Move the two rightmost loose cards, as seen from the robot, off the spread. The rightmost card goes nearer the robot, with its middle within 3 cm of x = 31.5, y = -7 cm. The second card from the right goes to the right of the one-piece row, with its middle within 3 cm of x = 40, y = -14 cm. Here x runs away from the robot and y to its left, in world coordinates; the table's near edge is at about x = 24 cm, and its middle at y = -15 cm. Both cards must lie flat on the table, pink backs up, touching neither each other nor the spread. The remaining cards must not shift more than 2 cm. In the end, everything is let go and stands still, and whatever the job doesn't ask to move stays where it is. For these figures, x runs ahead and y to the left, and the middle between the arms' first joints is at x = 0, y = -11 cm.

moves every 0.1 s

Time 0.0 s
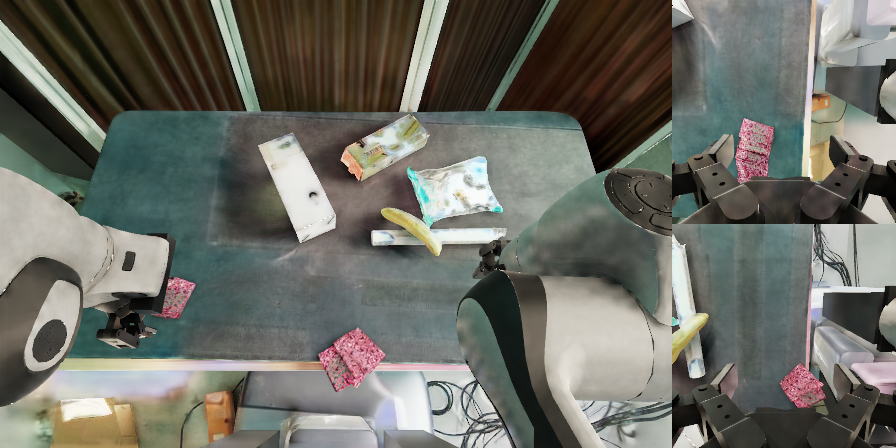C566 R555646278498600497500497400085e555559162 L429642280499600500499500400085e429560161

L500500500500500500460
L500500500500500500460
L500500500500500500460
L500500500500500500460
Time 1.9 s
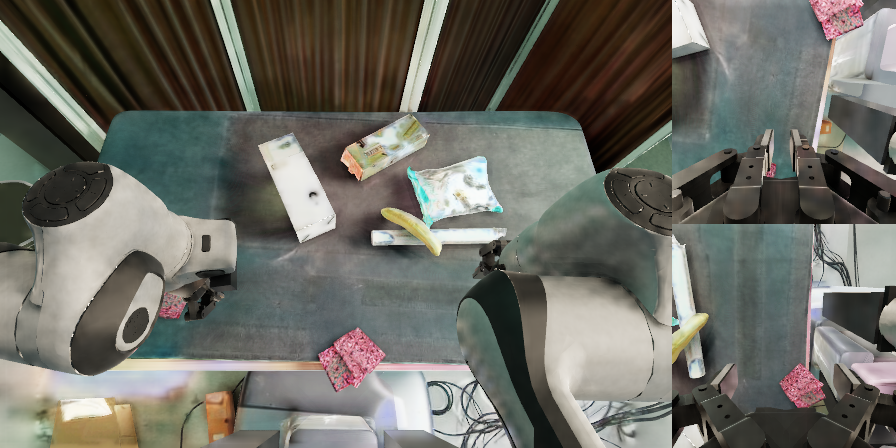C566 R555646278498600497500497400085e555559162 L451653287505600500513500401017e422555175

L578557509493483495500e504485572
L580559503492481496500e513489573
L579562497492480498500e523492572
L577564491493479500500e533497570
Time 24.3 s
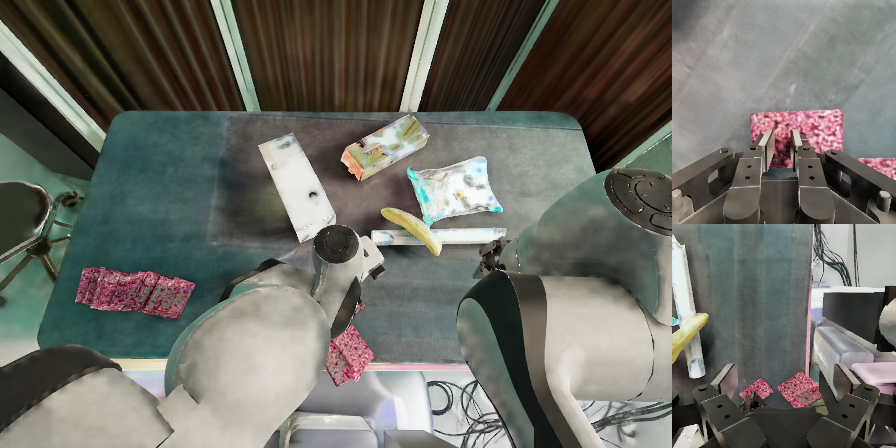C566 R555646278498600497500497400085e555559162 L500717300503600501556499417017e465568233

L456523466498502504500
L452525462497502504500e492498503
L449525458498502503500
L449523454496501504500
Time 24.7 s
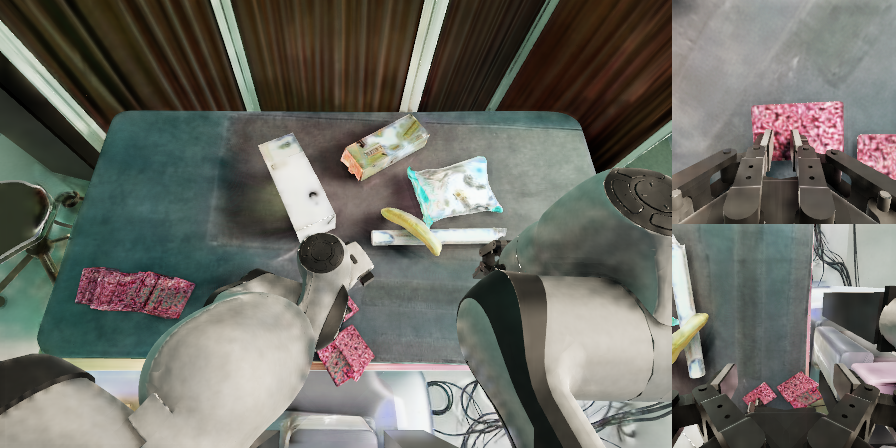C566 R555646278498600497500497400085e555559162 L495716297503600502555500416017e462566231

L449527448496501504500e491496501
L453527452497501504500
L454529448496500504500e494499504
L457530451497500504500
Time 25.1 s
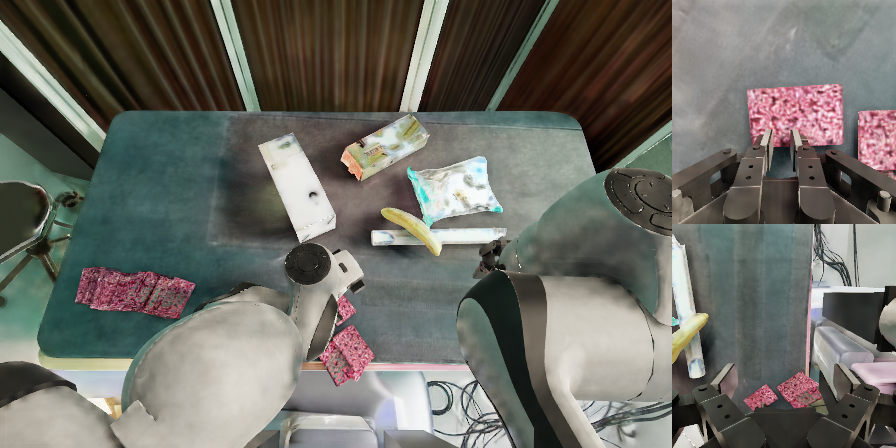C566 R555646278498600497500497400085e555559162 L490717294504600503555500416017e460564230

L461530455496500505500e498503508
L461529454497501505500
L459532450496501505500e498503509
L459533450496501505500e499504510
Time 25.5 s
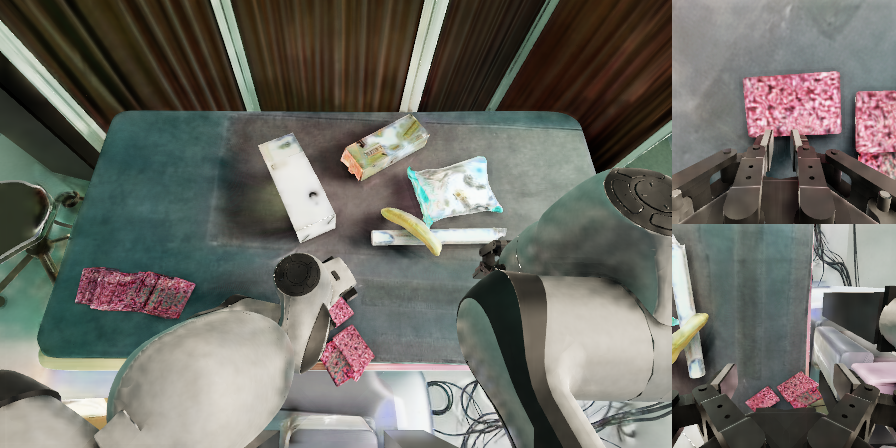C566 R555646278498600497500497400085e555559162 L487717290505600503554500416017e459563229

L462532453495500505500e500505511
L465531457496500505500
L464529456493501506500e503505509
L465529457493501506500
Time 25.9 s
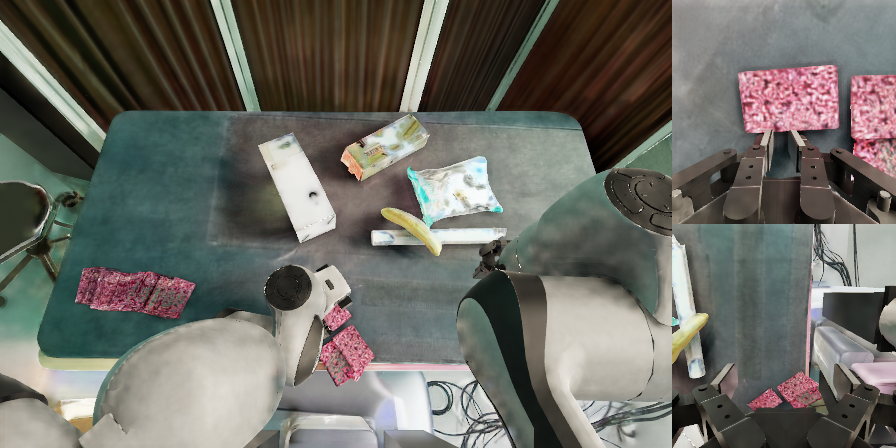C566 R555646278498600497500497400085e555559162 L485717287506600506554502416017e457562228

L465529458493500507500
L465530459492500507500
L467531462492499507500
L470531465492499507500
